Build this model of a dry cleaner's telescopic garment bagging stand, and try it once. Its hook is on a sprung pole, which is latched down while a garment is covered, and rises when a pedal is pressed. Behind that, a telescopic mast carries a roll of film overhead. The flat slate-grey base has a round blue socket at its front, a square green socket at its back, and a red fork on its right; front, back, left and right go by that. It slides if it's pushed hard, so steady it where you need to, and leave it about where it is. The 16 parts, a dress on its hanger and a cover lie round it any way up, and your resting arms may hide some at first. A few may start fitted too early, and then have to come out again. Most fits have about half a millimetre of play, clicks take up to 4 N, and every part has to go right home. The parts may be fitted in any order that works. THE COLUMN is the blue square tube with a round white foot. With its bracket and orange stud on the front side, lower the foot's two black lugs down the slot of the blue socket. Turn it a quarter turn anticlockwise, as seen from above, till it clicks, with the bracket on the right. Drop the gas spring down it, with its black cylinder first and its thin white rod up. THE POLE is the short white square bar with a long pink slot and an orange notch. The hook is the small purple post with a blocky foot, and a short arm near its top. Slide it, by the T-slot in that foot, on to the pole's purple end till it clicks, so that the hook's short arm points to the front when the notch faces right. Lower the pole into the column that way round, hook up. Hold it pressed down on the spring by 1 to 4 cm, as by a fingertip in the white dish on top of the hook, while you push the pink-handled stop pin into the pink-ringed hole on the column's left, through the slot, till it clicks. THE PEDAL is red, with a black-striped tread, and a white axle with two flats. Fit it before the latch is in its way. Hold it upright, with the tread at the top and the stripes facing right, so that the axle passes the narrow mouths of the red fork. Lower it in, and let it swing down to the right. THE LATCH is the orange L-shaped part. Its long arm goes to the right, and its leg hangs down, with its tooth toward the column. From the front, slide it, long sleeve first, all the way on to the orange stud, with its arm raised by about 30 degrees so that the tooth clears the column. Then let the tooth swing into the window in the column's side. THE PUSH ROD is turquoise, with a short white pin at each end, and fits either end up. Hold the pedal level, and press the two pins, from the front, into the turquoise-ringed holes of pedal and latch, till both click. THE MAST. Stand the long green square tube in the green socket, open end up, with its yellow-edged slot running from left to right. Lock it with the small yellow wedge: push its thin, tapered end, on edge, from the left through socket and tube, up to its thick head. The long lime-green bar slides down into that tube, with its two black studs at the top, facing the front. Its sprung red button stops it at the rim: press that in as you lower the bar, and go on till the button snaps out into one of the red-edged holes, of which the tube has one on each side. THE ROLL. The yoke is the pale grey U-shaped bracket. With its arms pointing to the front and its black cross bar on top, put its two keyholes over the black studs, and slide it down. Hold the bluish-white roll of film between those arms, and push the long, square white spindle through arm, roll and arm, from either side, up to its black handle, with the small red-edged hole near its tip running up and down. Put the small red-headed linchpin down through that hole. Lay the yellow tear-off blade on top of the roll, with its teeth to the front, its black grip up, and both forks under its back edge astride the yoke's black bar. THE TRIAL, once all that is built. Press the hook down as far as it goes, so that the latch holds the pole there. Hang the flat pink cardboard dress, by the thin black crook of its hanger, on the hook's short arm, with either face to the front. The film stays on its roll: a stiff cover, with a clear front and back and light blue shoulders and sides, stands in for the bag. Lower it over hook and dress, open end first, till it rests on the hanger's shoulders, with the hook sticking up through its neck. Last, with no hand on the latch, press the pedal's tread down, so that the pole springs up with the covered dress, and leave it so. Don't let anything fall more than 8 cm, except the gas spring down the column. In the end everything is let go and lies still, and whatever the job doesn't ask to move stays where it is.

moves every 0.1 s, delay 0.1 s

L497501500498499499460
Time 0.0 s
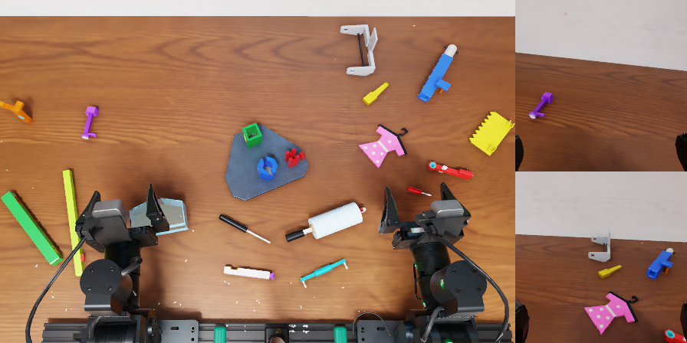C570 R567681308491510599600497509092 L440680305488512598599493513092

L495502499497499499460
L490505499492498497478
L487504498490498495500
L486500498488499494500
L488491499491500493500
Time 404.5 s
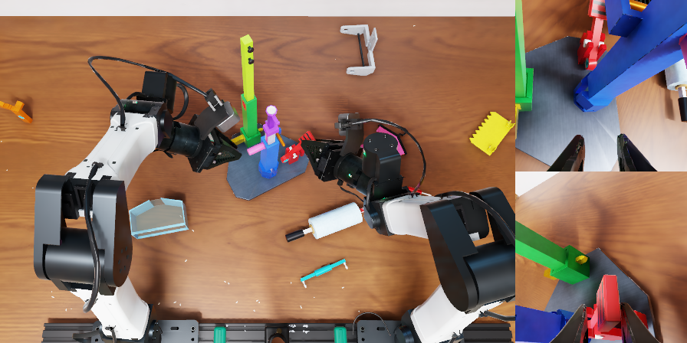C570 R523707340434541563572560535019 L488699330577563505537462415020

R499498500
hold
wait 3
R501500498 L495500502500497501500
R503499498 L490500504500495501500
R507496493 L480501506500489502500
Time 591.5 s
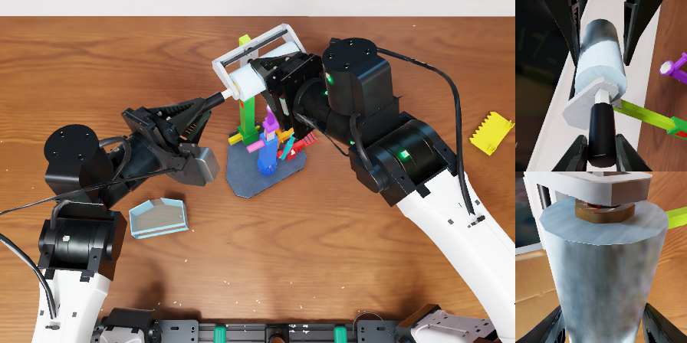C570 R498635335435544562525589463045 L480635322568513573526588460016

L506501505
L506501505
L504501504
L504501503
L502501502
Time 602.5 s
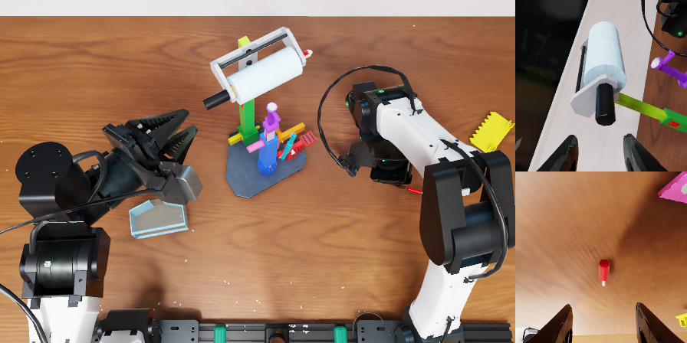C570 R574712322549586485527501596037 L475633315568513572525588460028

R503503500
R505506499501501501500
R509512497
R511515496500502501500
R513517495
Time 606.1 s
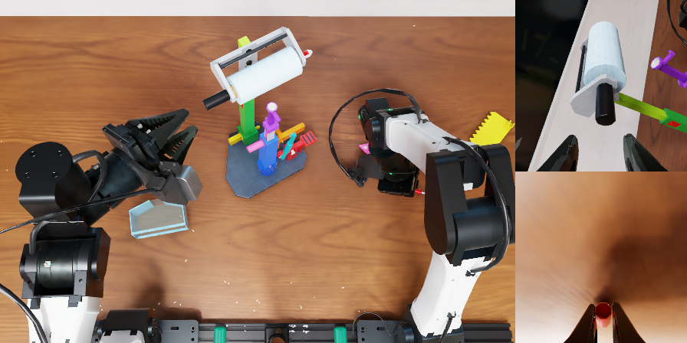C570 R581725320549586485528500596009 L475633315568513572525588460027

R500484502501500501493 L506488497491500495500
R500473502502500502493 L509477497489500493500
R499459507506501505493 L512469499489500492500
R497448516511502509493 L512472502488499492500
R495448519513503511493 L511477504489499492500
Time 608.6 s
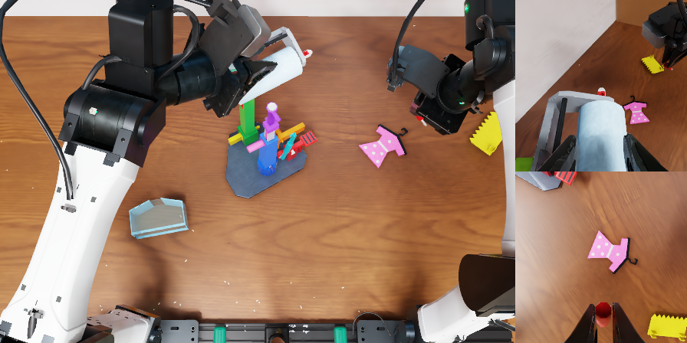C570 R562658335481595525551488585009 L502625336577541550552505415027

R461450502512504520493 L513490507497502496500
R458450501512503520493 L511489504499502497500
R457450501512503520493 L509490502501502497500
R457449500512503520493 L507491500502503498500
R456448499512504521493 L506491500502503498500
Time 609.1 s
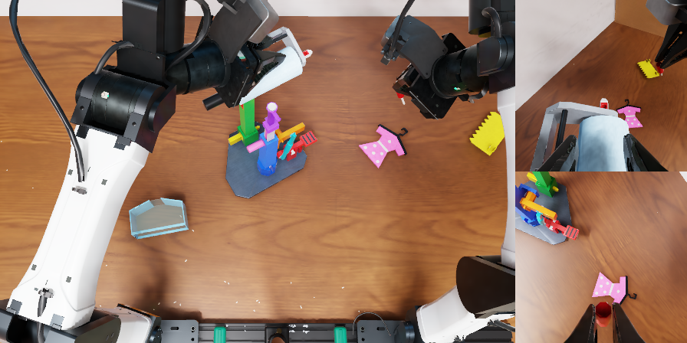C570 R551646339466586537558488581009 L505625338577542548554498416027

R456447498512504521493 L507491500503503498500
R456448496511503521493 L507491500503503498500
R456449495511503521493 L506492500502503499500
R456449494510503521493 L504493500
R459454491508503519493 L502496499
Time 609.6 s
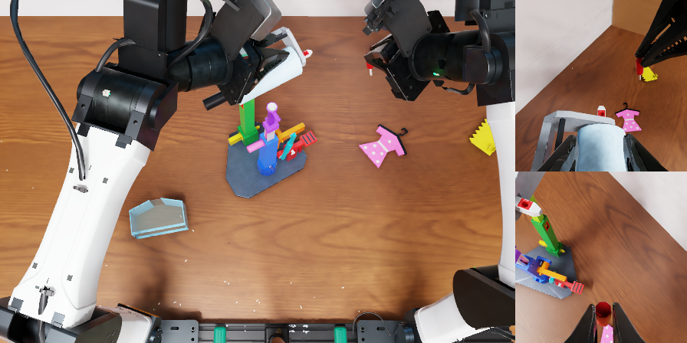C570 R537633343452571551564488576009 L506623338578540547552499415027

R460460490506503518493
R463464491505503517493 L500502499
R468470490504502515493
R480478489502502511493
R483482489501502510492
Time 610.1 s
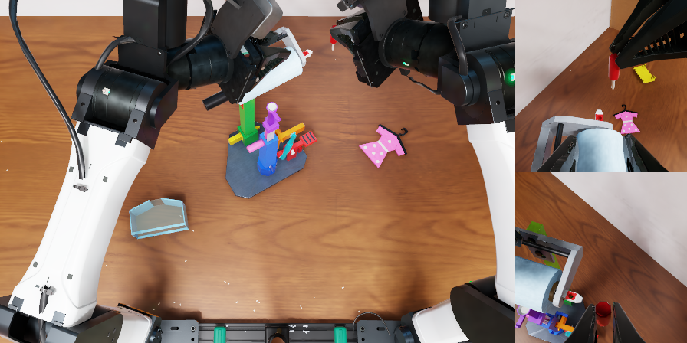C570 R523622345443557559568492573009 L506623338579540547551499414027

R483482490502502509492
R481481489503501509493
R483482488503501508493
R489483488502501506493
R492487488502501505492
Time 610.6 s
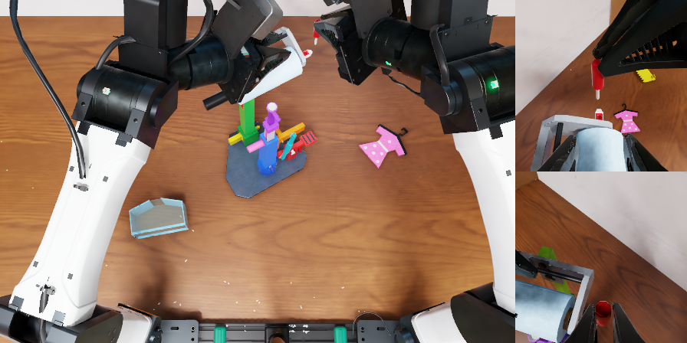C570 R518621346440551562570495572009 L506623338579540546551499414027

R492490489502500505493
R492492488502500505493
R492493488502499504493
R494492488502499504492
R495489488502499504492
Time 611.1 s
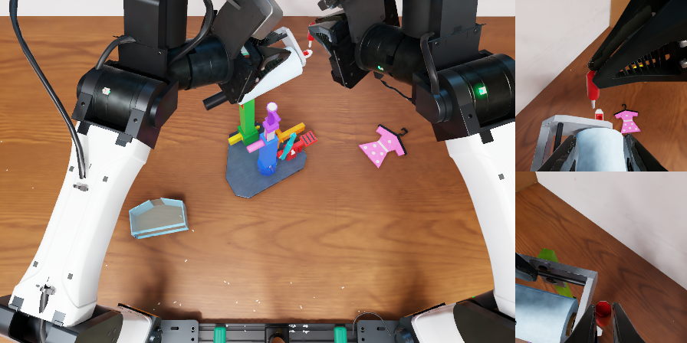C570 R517623346440550562570496571009 L506623338579540547551499414027

R495486487502499504492
R495484487502499504492
R495484487502499504492
R495484488502499504492
R495484488502499504492
R496486490502499503493
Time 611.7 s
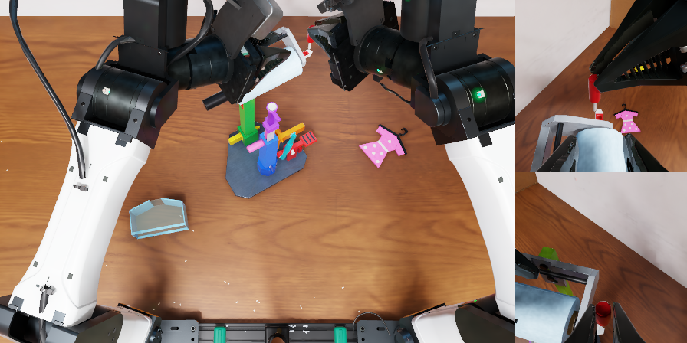C570 R516623345440549563571496571009 L506623338579540547551499414027

R497491494
R497496498
R498499500
hold
hold
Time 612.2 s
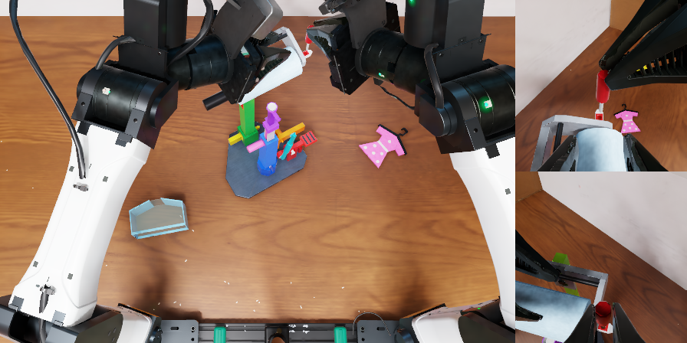C570 R516620343439547563571497571009 L506623338579540547551499414027

hold
R500501501
R500502501
R500505501
R500508500
R500510499
R501508498
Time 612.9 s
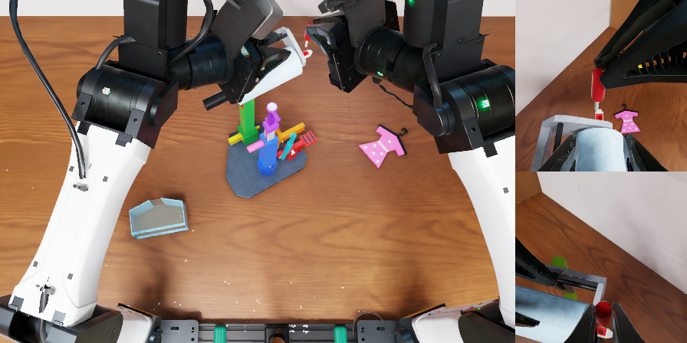C570 R515620344438546564571497571009 L506623338579540546551499414027

R501505498
R501503497
R501503497
R501503497
R501503498
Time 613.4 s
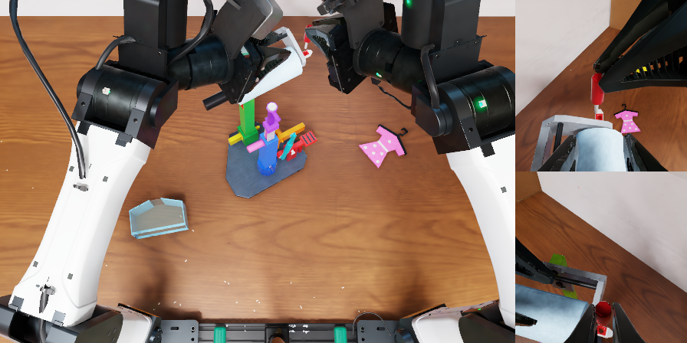C570 R515621344438547564571497571009 L506623338579540546551499414027

R500503498
R500502499
hold
hold
hold
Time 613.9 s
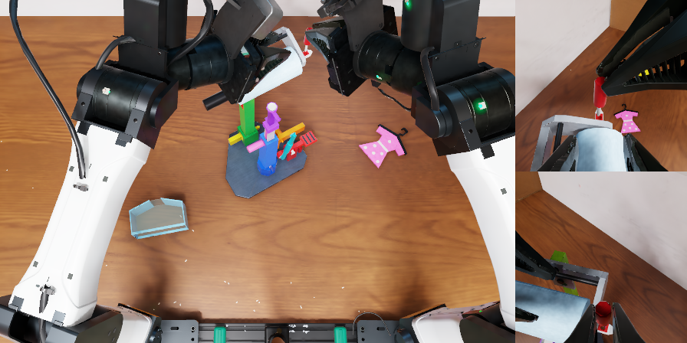C570 R515622343438547563570497571009 L506623338579540546551499414027

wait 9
R500500501
R500502500
R500503500
R500505500
R500504500
R500503500
R500502500
hold
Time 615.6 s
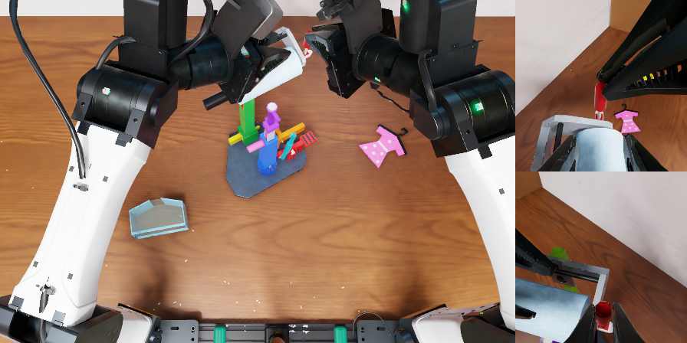C570 R515624343438548563570497571009 L506623338579540547551499414027

hold
hold
hold
R500501500
R500503501
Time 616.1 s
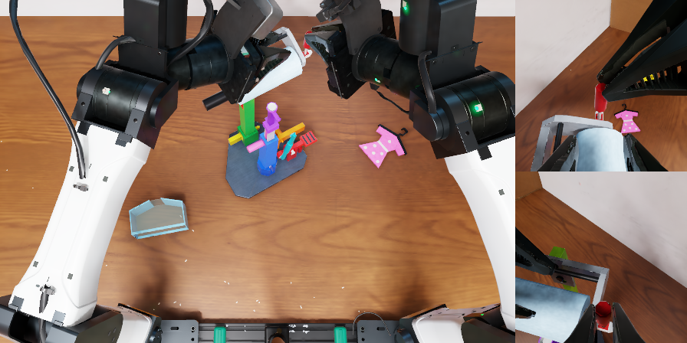C570 R515624343438547563570497571009 L506623338579540547551499414027

R500506501
R500508501
R500507500
R500506500
R500506500
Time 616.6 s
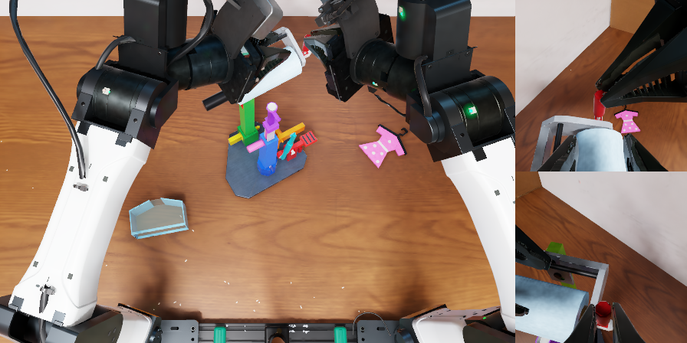C570 R515626343438547563570497571009 L506623338579540547551499414027

R500505500
R500505500
R500504500
R500503500
hold
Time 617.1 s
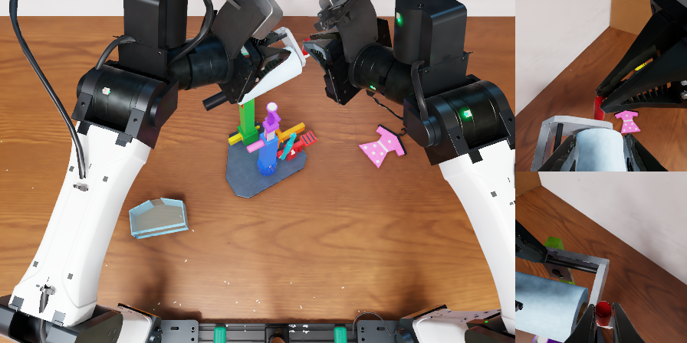C570 R515628343438547563570497571009 L506623338579540547551499414027

hold
hold
R500500500500500500514
R500500500500500500512
R500500501500500500509
hold
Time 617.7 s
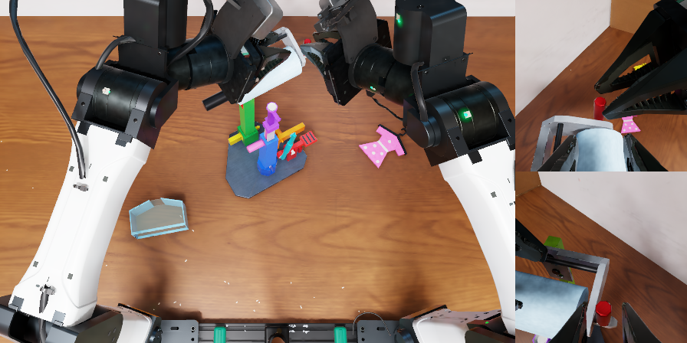C570 R515628343438547563570497571020 L506623338579540547551499414027

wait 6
R502498498
R504496496
R512493490
R518488482500501500500
R530493482500505500500
R540501485500509500500
R531509492498508499500
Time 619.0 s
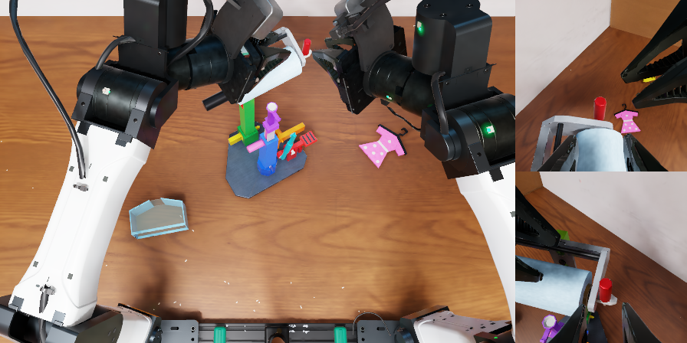C570 R522625338440546565573497569020 L506623338579540547551499414027

R529519500497510499500
R531527504496512499500
R539533507495516499500
R530522505496513500500
R530521505496514500540
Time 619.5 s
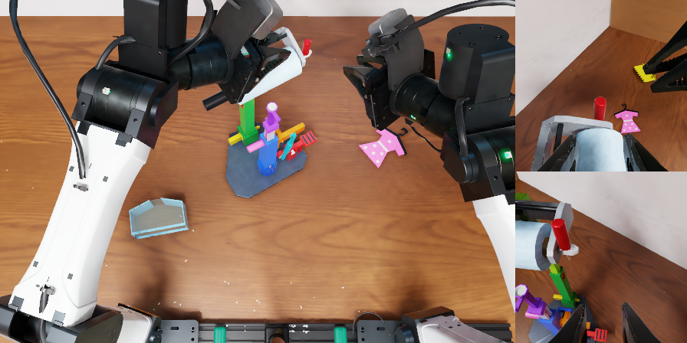C570 R532633337447549570579498561020 L506623338579540547551499414027

R533523506497515501540
R540529507496518501540
R532523505496515501524
R532523505495515500513
R535524505496516500500
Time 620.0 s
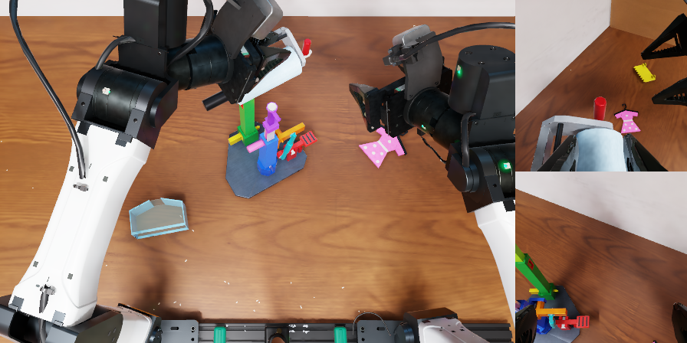C570 R542642339458551575587500549082 L506623338579540547551499414027

R541529506496518501500
R532523504496515501500
R532523503496515501500
R535524504496516501500
R541530504495518500500
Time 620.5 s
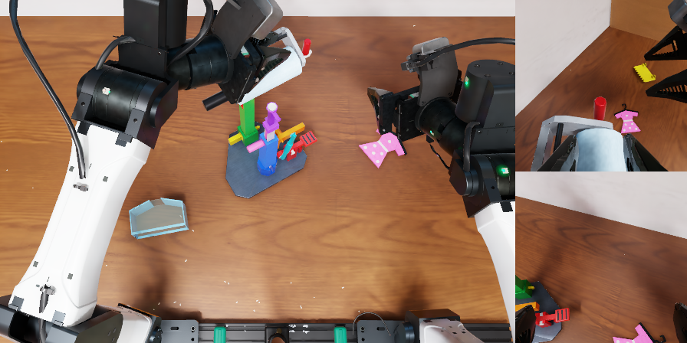C570 R553651341470553579594501535083 L506623338579540547551499414027

R533524503496515500500
R532524503496515500500
R536526504496517501500
R542532504495519501500
R533527502495515501500
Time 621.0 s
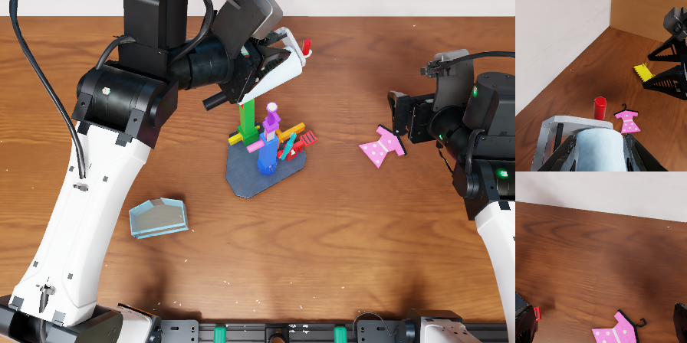C570 R564659343483555581598502519083 L506623338579540547551499414027

R533530502494515501500
R536532504495516501500
R542538504494519501500
R533532501494515501500
R533531501494516501500
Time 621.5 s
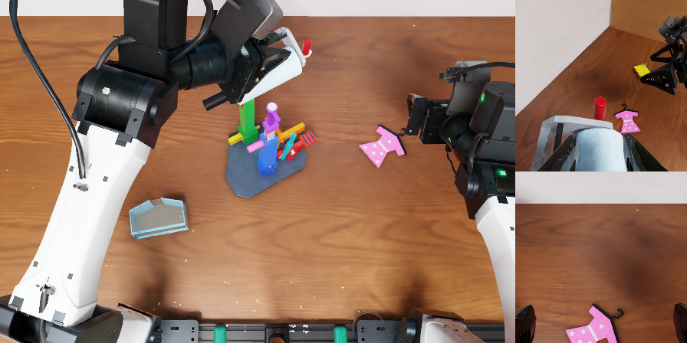C570 R576669345496558581600502503083 L506623338579540547551499414027

R536531502495517500500
R542537502493519501500
R534533499493516501500
R534531499494516501500
R536531500495517501500
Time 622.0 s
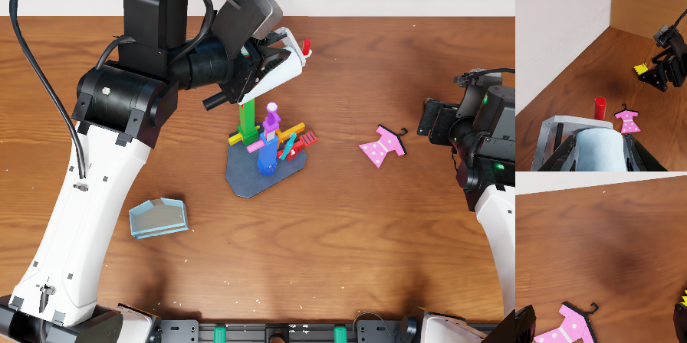C570 R587678347509561579599502487083 L506623338579540547551499414027

R543537500494519501500
R534532497494516501500
R533532497495516501500
R536531498495517500500
R542538497494519501500
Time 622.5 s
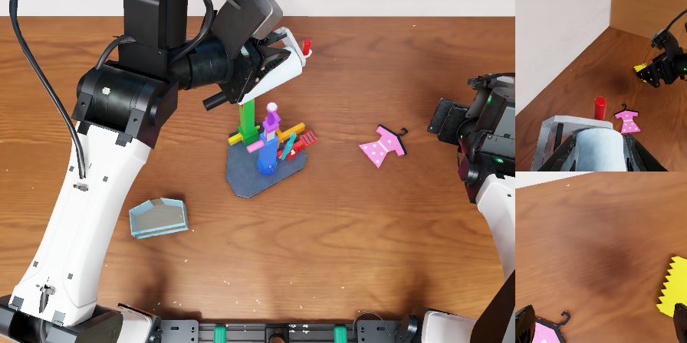C570 R598688349521563574596502471083 L506623338579540547551499414027

R534532495494516501500
R534529496495516501500
R536529498496517500500
R542533499495519500500
R534523498496516500500
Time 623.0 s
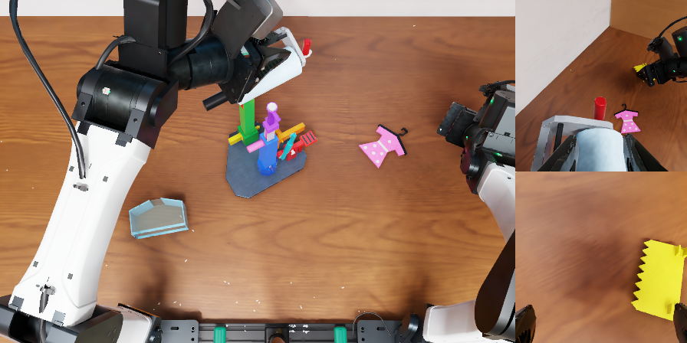C570 R608699349531568567591500457083 L506623338579540547551499414027

R533515501499515499500
R532509504501514498500
R532512504500514499500
R528513501498513499500
R525509501499512499500
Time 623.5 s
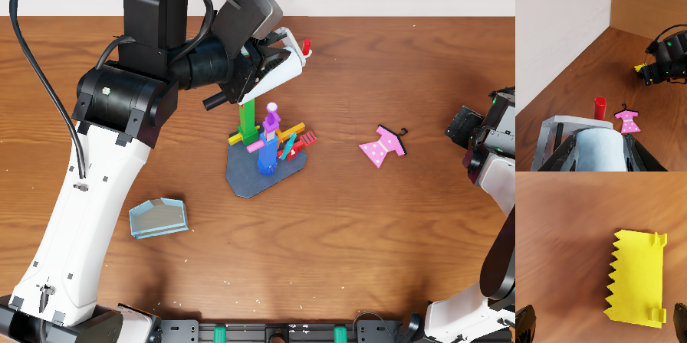C570 R617708350539570559584498446083 L506623338579540547551499414027

R523506502500511499500
R522505501500510499500
R521505501500509499500
R520505501500509499500
R519505501500508499500
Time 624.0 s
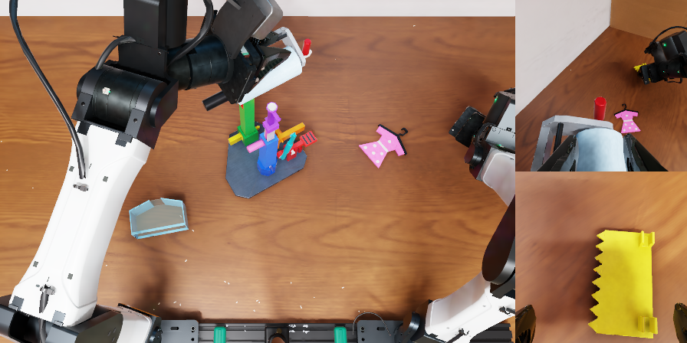C570 R621711350543571555580497441083 L506623338579540547551499414027

R519505501500508499500
R517503500500507499500
R515501500501507499500
R513500500501506499500
R513500500500506499500
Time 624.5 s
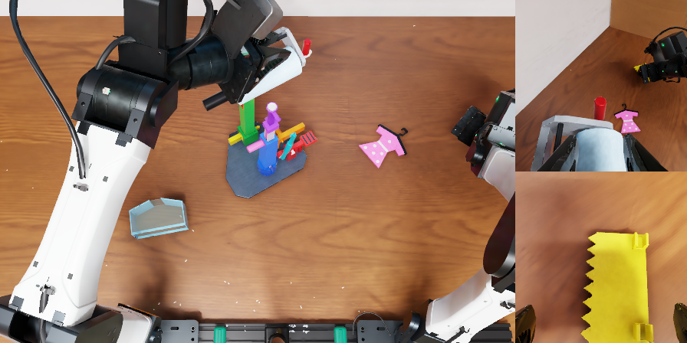C570 R623712350544571554579498439083 L506623338579540547551499414027

R512501500500505499500
R512501500500505499500
R509502498500505499500
R506501499500503499500
R503500500
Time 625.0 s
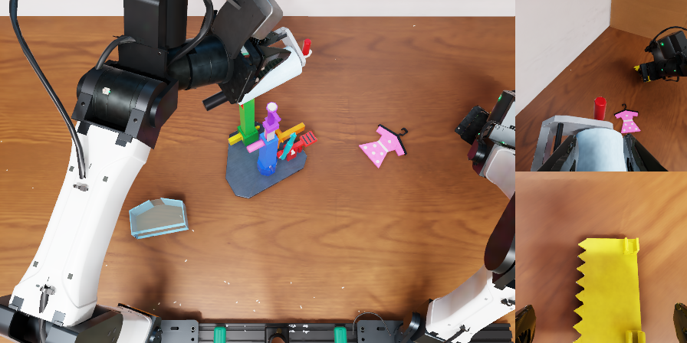C570 R625712350547571552576497436083 L506623338579540547551499414027

R502499501
hold
hold
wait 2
R501503501
R502506503
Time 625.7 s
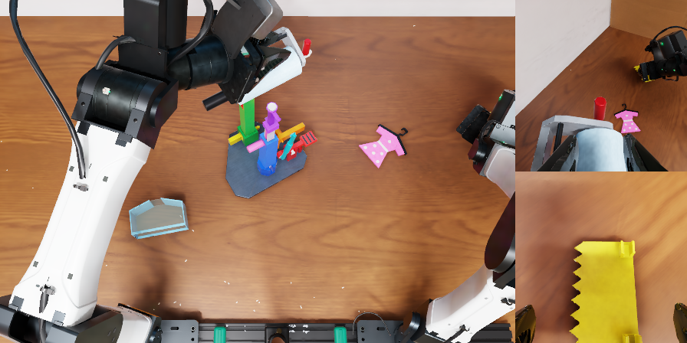C570 R626712351548570552576497435083 L506623338579540547551499414027

R506512506
R508516508
R509517509
R507516509
R503510507
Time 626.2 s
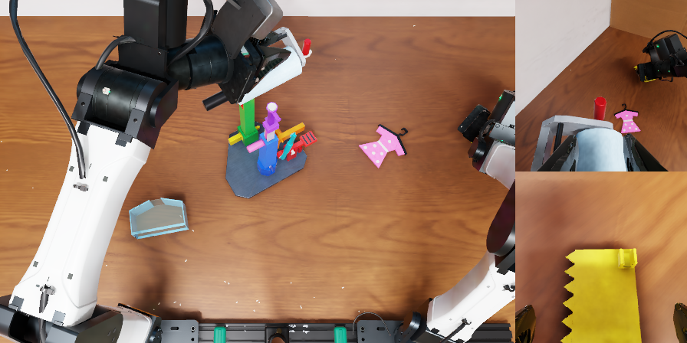C570 R630717353549570552574497433083 L506623338579540547551499414027

R502508507
R502506507
R503507507
R500506504499497501500
R500506504499497501500
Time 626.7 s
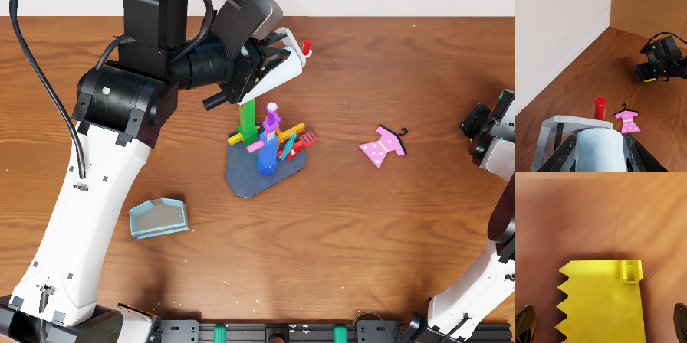C570 R632721356550570551574497433083 L506623338579540547551499414027

R500506506499497500500
R500507506499497500500
R499506504499497500500
R499504503499497500500
R499502503499497500500
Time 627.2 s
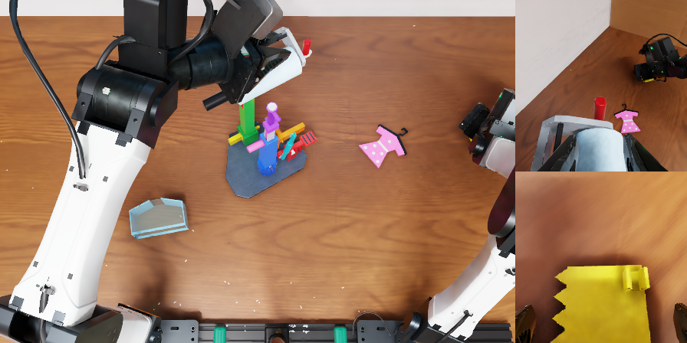C570 R633723357549570551574497433083 L506623338579540547551499414027

R499502503500497500500
R498502502499497500500
R497503501499496500500
R496503500499496500500
R496503500499497501500
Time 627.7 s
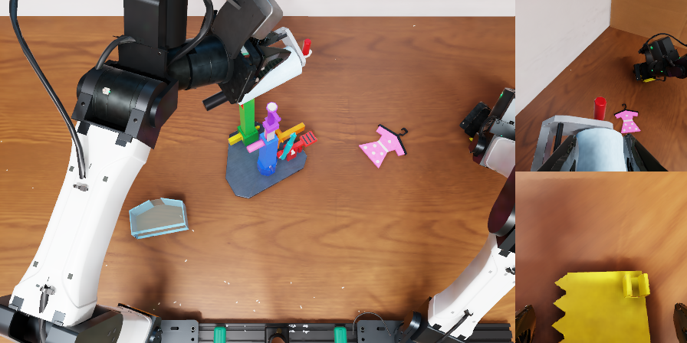C570 R634722358550570552574497433083 L506623338579540547551499414027

R496503499498497501500
R497503499
R498503498
R499502499
R499502498
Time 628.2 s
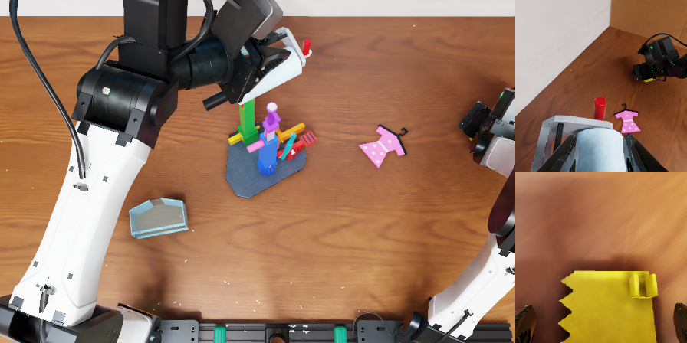C570 R633723358548570553576497435083 L506623338579540547551499414027

R500501499
R500501499
hold
R500500500500501500460
R500500500500501500460
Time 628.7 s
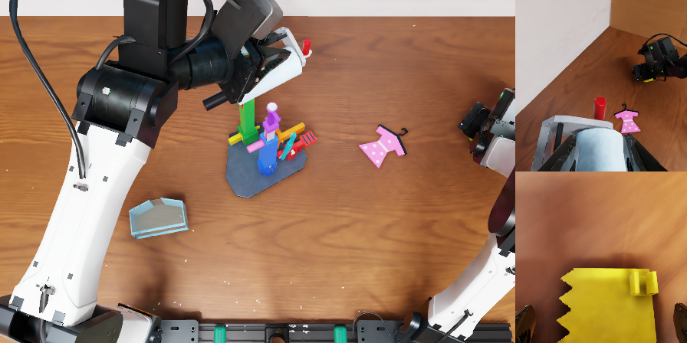C570 R633723358548571552576497435073 L506623338579540547551499414027

R500500500500501500460
R500500500500500500460
R500500500500500500460
R500500500500500500460
hold
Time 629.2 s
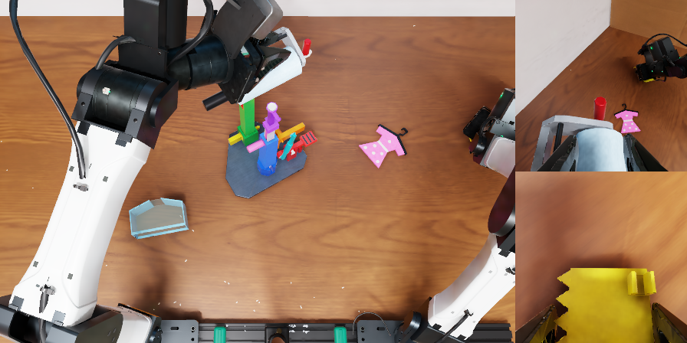C570 R633723358548571552576497435056 L506623338579540547551499414027

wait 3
R500497500 L501498498498499498500
R500495500 L501496495496498496500
R497484499501500501490 L503492488492496492500
R495474498502500502490 L505488480489495488500
R486463496506498505490 L506487473487494485506
R478452498511497508490 L505486471485493484506
R478454499512498508490 L503491476486494487500
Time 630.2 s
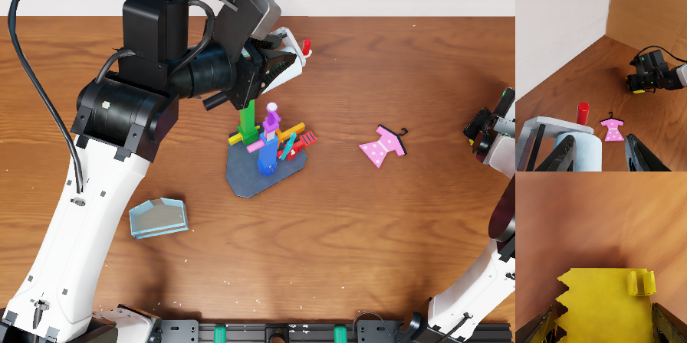C570 R631720356544574551577498436056 L508620334581535547554486417031

R473458497513498511490 L503495479485493487500
R466465492513497515490 L503498479485493487500
R464469491512496515490 L503498479486493487500
R463465493514496516490 L503496478486493486500
R461463492515496517490 L502497478485493486500
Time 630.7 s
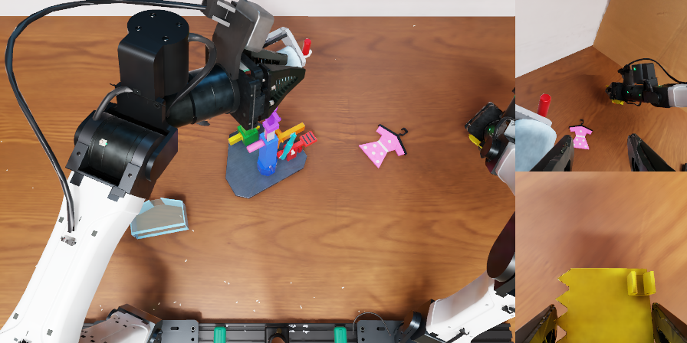C570 R622707352533572561577516438056 L510617326583528548555465425033

R462467491514496516490 L502500480485493487500
R461466491514496517490 L502501480485493487500
R459467490514496518490 L502502480485492486500
R461469490513496517490 L501503481485492487500
R461468490513495517490 L501504481485492487500
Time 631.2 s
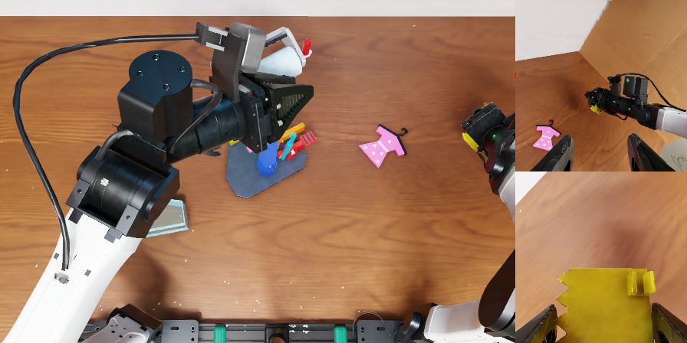C570 R611695348519567572573539444056 L513616318584522549552445435033

R459468489513495518490 L501505482485492486500
R460471489512495517490 L501506484486492487500
R459469489512495517490 L500507484485492487500
R457469488512494518490 L500508483484491487500
R459472488511494517490 L500508484485492487500
